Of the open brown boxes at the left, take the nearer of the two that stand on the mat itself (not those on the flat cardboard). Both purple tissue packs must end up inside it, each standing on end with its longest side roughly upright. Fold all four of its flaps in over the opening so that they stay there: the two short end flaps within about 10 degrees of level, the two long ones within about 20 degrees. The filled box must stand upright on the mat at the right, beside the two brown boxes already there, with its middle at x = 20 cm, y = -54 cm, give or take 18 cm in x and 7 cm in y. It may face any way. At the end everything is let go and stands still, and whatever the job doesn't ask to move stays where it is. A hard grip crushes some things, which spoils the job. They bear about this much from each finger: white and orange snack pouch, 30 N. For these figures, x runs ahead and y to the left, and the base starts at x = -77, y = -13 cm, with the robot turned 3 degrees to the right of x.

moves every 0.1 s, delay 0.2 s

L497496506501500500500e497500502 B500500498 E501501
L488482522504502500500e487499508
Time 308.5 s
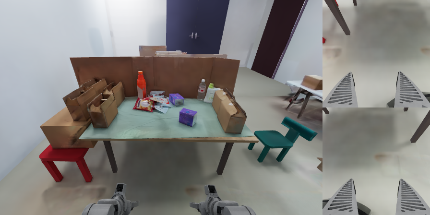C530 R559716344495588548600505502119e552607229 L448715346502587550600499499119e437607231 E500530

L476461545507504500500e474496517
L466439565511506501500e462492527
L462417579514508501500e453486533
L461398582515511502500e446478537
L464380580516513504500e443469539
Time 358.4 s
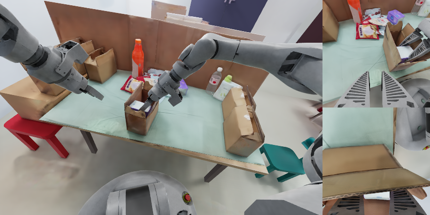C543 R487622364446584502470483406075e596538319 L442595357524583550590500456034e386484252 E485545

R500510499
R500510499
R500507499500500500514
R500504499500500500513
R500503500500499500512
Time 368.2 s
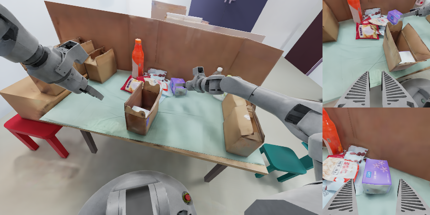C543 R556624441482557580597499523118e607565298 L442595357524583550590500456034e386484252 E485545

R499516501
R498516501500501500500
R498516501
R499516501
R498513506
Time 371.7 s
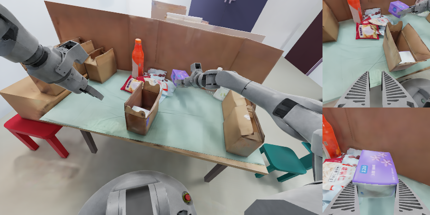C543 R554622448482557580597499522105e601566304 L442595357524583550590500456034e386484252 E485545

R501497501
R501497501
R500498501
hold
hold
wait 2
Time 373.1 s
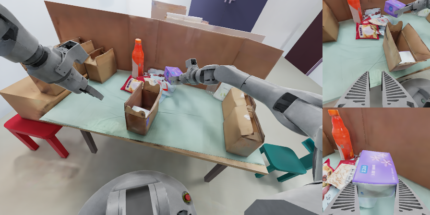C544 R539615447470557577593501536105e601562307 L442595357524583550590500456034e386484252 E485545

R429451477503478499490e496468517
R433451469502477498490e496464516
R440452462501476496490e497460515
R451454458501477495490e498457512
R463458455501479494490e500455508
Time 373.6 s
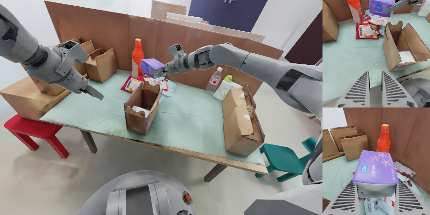C544 R503598434444558560573500569105e599547315 L442595357524583550590500456034e386484252 E485545

R474462453500480493490e501455505
R485465453499482493490e501455502
R496470455498484492490e503457498
R504473458498487492490e503459496
R510477462498489492490e504463493
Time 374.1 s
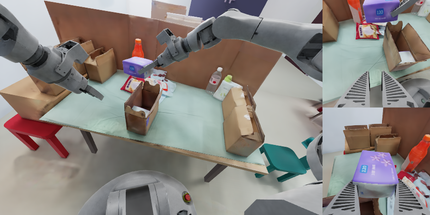C544 R488582406434568532541497591104e600525317 L442595357524583550590500456034e386484252 E485545

R513480466497491493490e504467492
R514484472498493494490e504472491
R514487478498495495490e504478491
R511490484499497496490e503484493
R508495491500498497490e502490496
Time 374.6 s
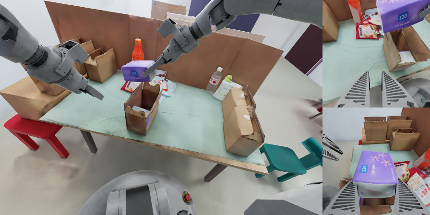C544 R493576390438576518528500596104e601511314 L442595357524583550590500456034e386484252 E485545

R504499495e501496498
R502501499
R502503500
R502503500
R502502500
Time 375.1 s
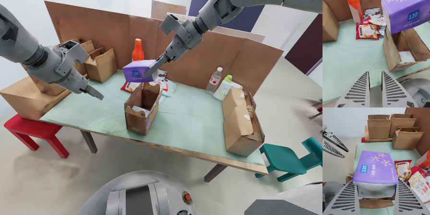C544 R495573386440578516525500597104e602507313 L442595357524583550590500456034e386484252 E485545

R502502500
R502502500
R502502500
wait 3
R500500500513482497490
R500500500526465493490
R495497496530458493490
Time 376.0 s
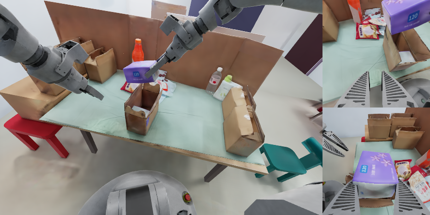C544 R496574387441579516520495598104e602507312 L442595357524583550590500456034e386484252 E485545

R495496496531457493490
R496497495531457493490
R496499495530457493490
R497501495529458493490
R497501495530457492490
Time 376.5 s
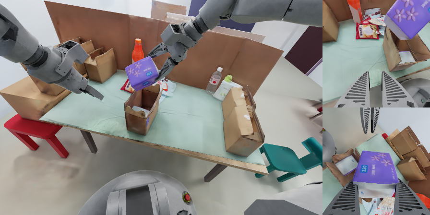C544 R495573387442579517449448568103e606510310 L442595357524583550590500456034e386484252 E485545

R496499495530457493490
R496500494529457492490
R497501493528459492490
R497502492516475496490
R498503492516474495490
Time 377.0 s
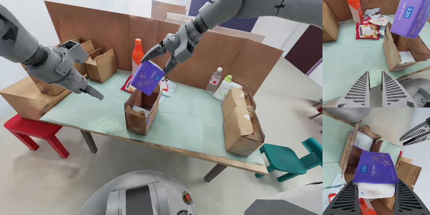C544 R495573386442579518419445479103e602512314 L442595357524583550590500456034e386484252 E485545

R498501496526463493490
R498503493531455491490
R500505491534450489490
R501503492537447489490
R500500492531455490490
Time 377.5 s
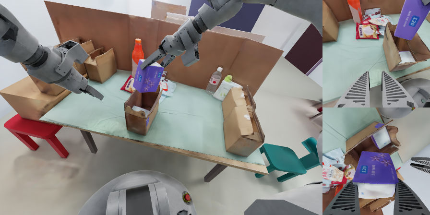C544 R495574385441579519437470428104e599514317 L442595357524583550590500456034e386484252 E485545

R500498489521467492490e508500494
R501499488512480495490
R498498492502494500490
R499499498
hold
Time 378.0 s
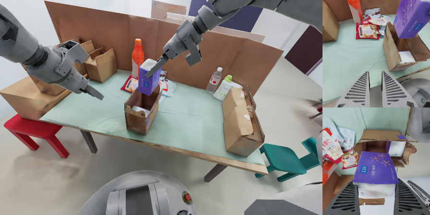C544 R496575383441579517473501404104e601515315 L442595357524583550590500456034e386484252 E485545

hold
hold
R497506499499500497490
R495511500498500494490
R494514499497500493490
R494515498497501493490
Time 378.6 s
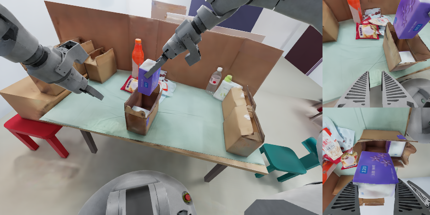C544 R495576383443580516474501404103e600514317 L442595357524583550590500456034e386484252 E485545

R494515497497501494490
R496515497498500497490
R498516497
R498517498
R498517498
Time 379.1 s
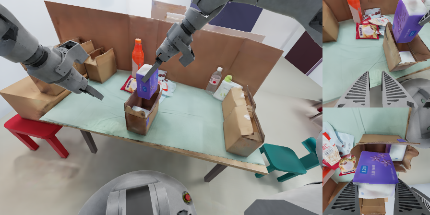C544 R493582383450586514473501404103e592513321 L442595357524583550590500456034e386484252 E485545

R498517498
R498517498
R498516498
R499514498
R499514498
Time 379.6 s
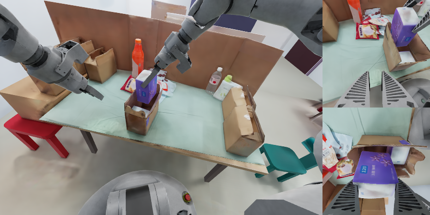C544 R492590384450586514473501404103e593516322 L442595357524583550590500456034e386484252 E485545

R500515498e500502500
R500516498e500502500
R498511499
R497512499
R499516497
